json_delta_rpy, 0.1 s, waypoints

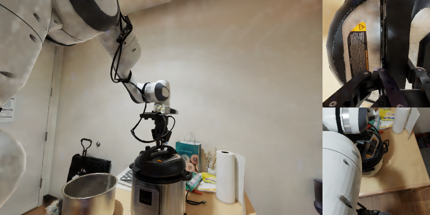R 609 -43 333, -2 -1 -100, 45 89 -1, 30. Camera -31 -299 487, 92 38 8, 37 -93 4

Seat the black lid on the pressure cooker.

{"arm": {"position": {"x": 1.8, "y": 1.9, "z": -15.5}, "rotation": {"roll": 0.4, "pitch": -0.9, "yaw": 0.4}, "grip": 0.00}}
